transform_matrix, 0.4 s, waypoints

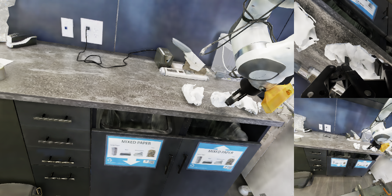R 566 -163 106, 52 -14 -85, -38 85 -37, 47. Camera 28 367 451, 81 -25 -53, -18 -97 18
matrix: -0.768 -0.381 0.515 0.566 -0.513 0.847 -0.138 -0.163 -0.384 -0.370 -0.846 0.106; gripper: 0.047

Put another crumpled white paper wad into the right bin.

matrix: -0.836 -0.275 0.475 0.497 -0.386 0.910 -0.153 -0.184 -0.390 -0.311 -0.867 0.080; gripper: 0.009
